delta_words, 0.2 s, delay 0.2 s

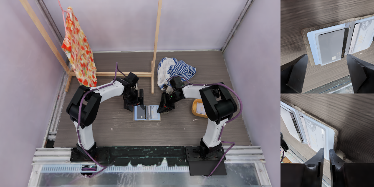R 98 949 424, -63 77 -1, 77 63 1, 10. L -35 928 431, 34 94 5, 94 -34 0, 71. Camera 968, -2 87 50, 100 2 0

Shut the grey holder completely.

R right 0 tipaway 0 close 1 L left 4 down 18 near 7 tipnear 2 tipleft 2 close 1
